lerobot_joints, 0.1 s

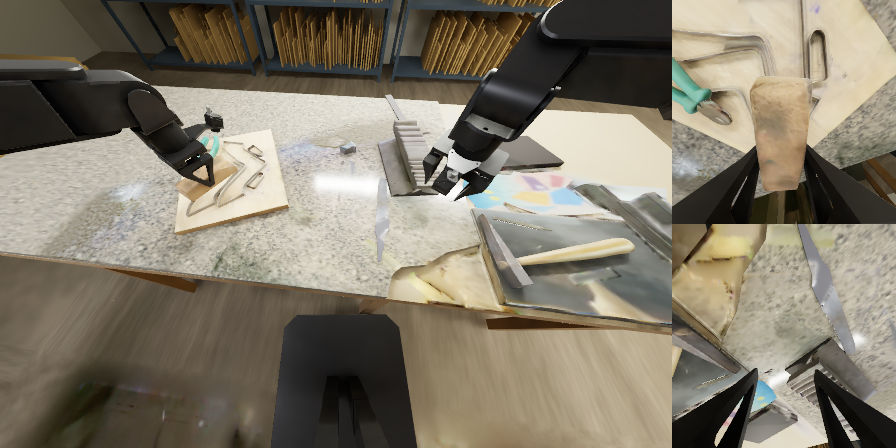R joints -92 43 98 -102 -59 77 59, 475 -192 112, 1 0 -100, 67 75 0, 62. L joints 94 -61 -110 98 90 1 -73, 533 334 83, 0 0 -100, -59 -80 0, 46. Torso joints 20. Base. Camera 220 26 406, 50 0 -87, -1 -100 0
{"right_j1.pos": -91.9, "right_j2.pos": 42.9, "right_j3.pos": 97.6, "right_j4.pos": -102.4, "right_j5.pos": -59.4, "right_j6.pos": 77.0, "right_j7.pos": 59.4, "right_grip.pos": 62, "left_j1.pos": 93.9, "left_j2.pos": -60.6, "left_j3.pos": -109.9, "left_j4.pos": 97.8, "left_j5.pos": 89.8, "left_j6.pos": 0.5, "left_j7.pos": -73.2, "left_grip.pos": 46, "t1.pos": 20.0, "forward.pos": 0.0, "left.pos": 0.0, "turn_left.pos": 0.0}

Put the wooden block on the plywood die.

{"right_j1.pos": -89.9, "right_j2.pos": 38.0, "right_j3.pos": 94.1, "right_j4.pos": -101.0, "right_j5.pos": -56.2, "right_j6.pos": 82.3, "right_j7.pos": 57.4, "right_grip.pos": 66, "left_j1.pos": 93.9, "left_j2.pos": -57.7, "left_j3.pos": -109.6, "left_j4.pos": 100.5, "left_j5.pos": 90.1, "left_j6.pos": 4.8, "left_j7.pos": -73.2, "left_grip.pos": 0, "t1.pos": 20.0, "forward.pos": 0.0, "left.pos": 0.0, "turn_left.pos": 0.0}
